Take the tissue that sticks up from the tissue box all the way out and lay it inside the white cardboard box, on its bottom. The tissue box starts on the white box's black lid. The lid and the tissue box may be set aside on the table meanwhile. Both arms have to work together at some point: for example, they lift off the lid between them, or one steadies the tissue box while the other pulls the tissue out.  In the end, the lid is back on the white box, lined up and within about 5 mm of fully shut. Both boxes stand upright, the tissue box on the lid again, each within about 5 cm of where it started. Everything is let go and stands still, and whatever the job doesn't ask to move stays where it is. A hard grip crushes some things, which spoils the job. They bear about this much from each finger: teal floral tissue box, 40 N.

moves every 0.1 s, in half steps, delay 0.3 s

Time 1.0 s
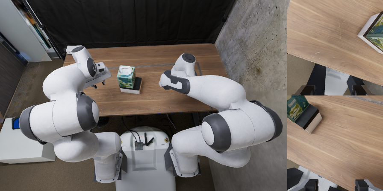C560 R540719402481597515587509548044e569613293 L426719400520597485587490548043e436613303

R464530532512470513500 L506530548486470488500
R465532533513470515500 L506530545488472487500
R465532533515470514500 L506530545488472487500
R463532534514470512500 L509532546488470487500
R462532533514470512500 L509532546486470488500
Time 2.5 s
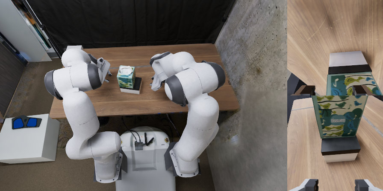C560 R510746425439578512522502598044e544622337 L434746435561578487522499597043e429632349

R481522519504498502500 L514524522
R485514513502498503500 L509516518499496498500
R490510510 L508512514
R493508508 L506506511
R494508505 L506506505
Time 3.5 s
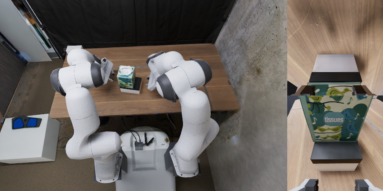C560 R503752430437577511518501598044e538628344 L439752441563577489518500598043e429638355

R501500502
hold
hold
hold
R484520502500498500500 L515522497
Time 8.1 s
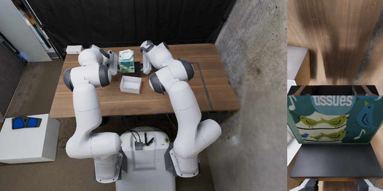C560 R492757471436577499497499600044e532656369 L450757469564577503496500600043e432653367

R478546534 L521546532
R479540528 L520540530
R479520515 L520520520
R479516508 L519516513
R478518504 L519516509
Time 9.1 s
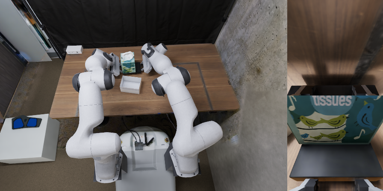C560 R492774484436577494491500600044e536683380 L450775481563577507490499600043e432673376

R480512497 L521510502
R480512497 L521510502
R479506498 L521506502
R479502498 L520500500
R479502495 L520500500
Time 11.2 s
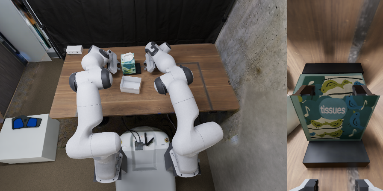C560 R499771486435576494491500600044e540681381 L445763481564576507490499600043e430667373

R505488496 L497434492496498511500
R502500496 L504434492496496518500
R499506496 L508434494496496518500
R500502497 L515436494497494520500
L521442495497494522500
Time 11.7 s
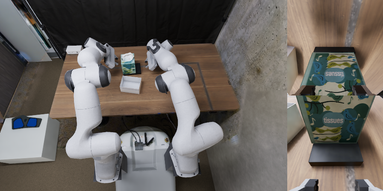C560 R501767486435576494491500600044e541677381 L444746480559580506489500599043e431656369

L521460495499496518500
L532466496497496517500
L529478499496494515500
L529478499498496514500
L530484500500498510500
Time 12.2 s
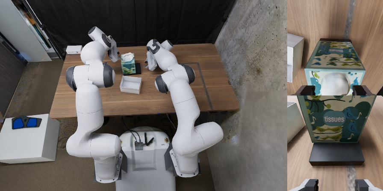C560 R501768486436576494491500600044e541678381 L450732480546589507484500599043e439647364

L519498499498498507500
L522500499498498507500
L521496502500498507500
L515496504
L510496500499500506500
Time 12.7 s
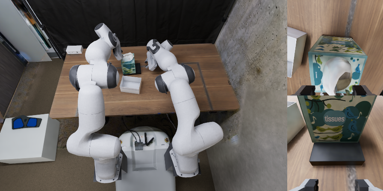C560 R501768486436576494491501600044e541678381 L457729480539592507482501598043e443645362

L510496500
L513496501498498504500
L513498501
L506500501500500503500
hold
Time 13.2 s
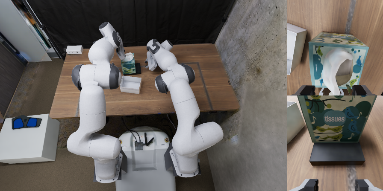C560 R501768486436576494491501600044e541677381 L461728480535593507481500598043e446645362

hold
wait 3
L503512500
L506522501500498503500
L507526502
L507520502
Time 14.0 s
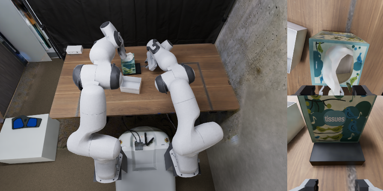C560 R501768486436576494491501600044e541677381 L463728481534594506481500598043e447646362

L504512502
L502512503
L504514502500498497500
L507514502
L504510502
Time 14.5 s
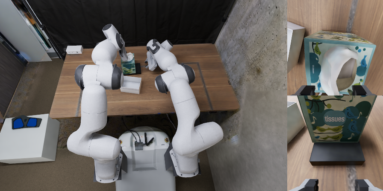C560 R501768486436576494491501600044e541677381 L464733481532594507480500598043e448648364

L503504500
hold
hold
hold
L500500500500500500495
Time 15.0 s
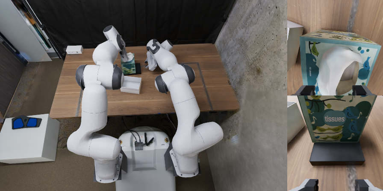C560 R501768486436576494491501600044e541677381 L465736481533594507479500598043e448649364

L500500500500500500495
L500500500500500500493
L500500500500500500493
L500500500500500500493
L500500500500500500493
L500500500500500500493
L500500500500500500495
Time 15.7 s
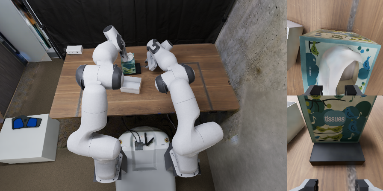C560 R501768486436576494491501600044e541677381 L465736481533594507479500598024e448649364

L500500500500500500495
L500500500500500500493
L500500500500500500495
L500500500500500500495
hold
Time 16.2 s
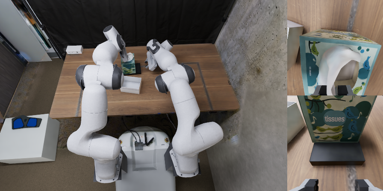C560 R501768486436576494491501600044e541677381 L465736481533594507479500598007e448649364

hold
L500488500500500500506
L500476500
L499460498
L498452497
L499440498
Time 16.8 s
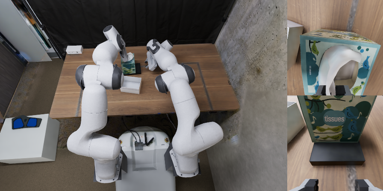C560 R501768486436576494491501600044e541677381 L465734482534594507479500598004e448648364

L499432498
L500420497
L499414496
L501434492
L502456486498502504500
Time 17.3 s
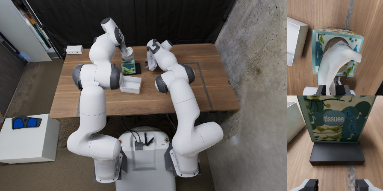C560 R501768486436576494491501600044e541677381 L465717482534594508479500598004e447643360

L503480478499504506500
L505484474499504506500
L506486458499504508500
L506492448500506510500
L513500433499508513500
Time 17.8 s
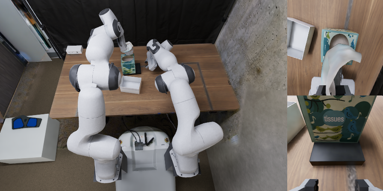C560 R501768486436576494491501600044e541677381 L466705478532595506481500598004e447637355

L514504428499510516500
L509506438499510516500
L509514441501510514500
L507524438499510516500
L507524442499508513500
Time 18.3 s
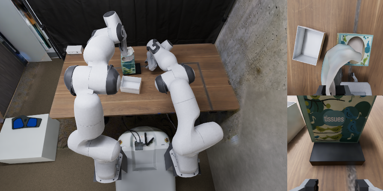C560 R501768486436576494491501600044e541677381 L469705464522598503489499599004e448629345

L509530451499508513500
L504540452499510513500
L505544456499508513500
L508542457501506512500
L505540459500506510500
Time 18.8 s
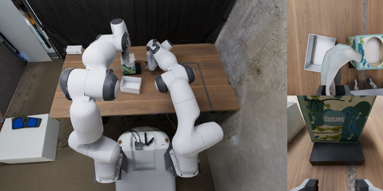C560 R501768486436576494491501600044e541677381 L471711450510599501499499600004e449623336

L505544459499506508500
L502526476499504506500
L501518484
L503516483
L503524478
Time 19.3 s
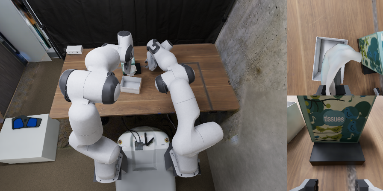C560 R501768486436576494491501600044e541677381 L473723439501600500506500600004e450622333

L504520482
L501512487
L499510488
L502510489
L502510489
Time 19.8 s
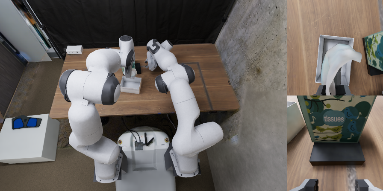C560 R501768486436576494491501600044e541677381 L474727436500600499506501600004e450621332

L502510489
L500508490
L499502496
hold
hold
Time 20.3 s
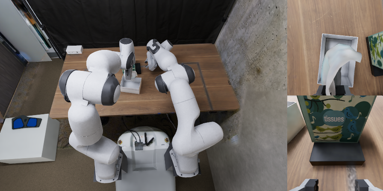C560 R501768486436576494491501600044e541677381 L474730433500600499506500600004e450621332

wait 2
L499526498
L499552498
L501576502
L502576503
L501566502
L499548506
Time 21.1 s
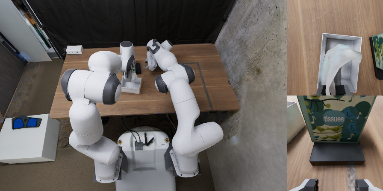C560 R501768486436576494491501600044e541677381 L473736433500600499506501600004e451623334

L502534509
L506538525
L508550538
L506550538
L504534519
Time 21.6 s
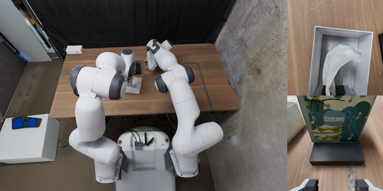C560 R501768486436576494491501600044e541677381 L474750434500600500506500600004e455628342

L501518502
L501522487
L499528481
L499526481
L498516487
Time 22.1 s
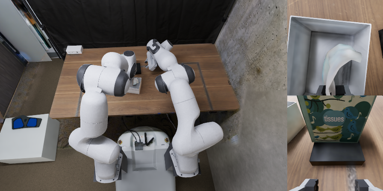C560 R501768486436576494491501600044e541677381 L474760438500600499506501600004e457634349

L497514490
L500514490
L500514490
L498512491
L498512491
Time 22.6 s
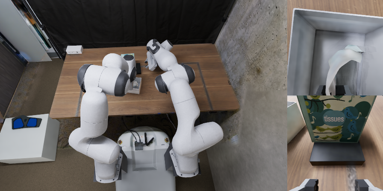C560 R501768486436576494491501600044e541677381 L474764434500600499506501600004e457635350

L499508496
L502506499
hold
hold
hold
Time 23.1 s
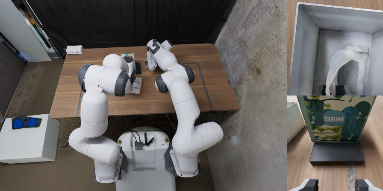C560 R501768486436576494491501600044e541677381 L473766432500600499506501600004e458635350

L501502502502500499528
L501502502500500500528
L500500500500500500519
hold
hold
hold
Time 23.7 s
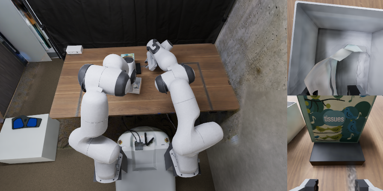C560 R501768486436576494491501600044e541677381 L473767432500600500506500600032e458635350

hold
L497490500
L497480500
L494466499
L492460499
L489450498
L489442498
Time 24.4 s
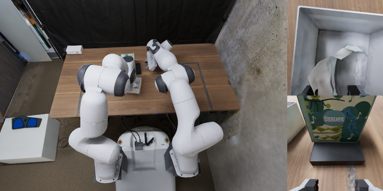C560 R501768486436576494491501600044e541677381 L473764433501600500506500600032e457634349

L489430498
L489426498
L492458496
L496490495
L499512498
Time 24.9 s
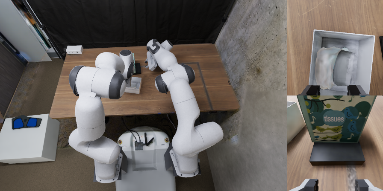C560 R501768486436576494491501600044e541677381 L471749433501600500506500600032e454628342

L501504502
hold
hold
hold
hold
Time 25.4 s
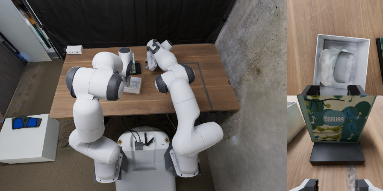C560 R501768486436576494491501600044e541677381 L470746433501600500506500600032e452626339

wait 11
L486492501500500497512
L472484503501500494512
L455482513501498487509
L451488521499496486500
L451502534499496481500
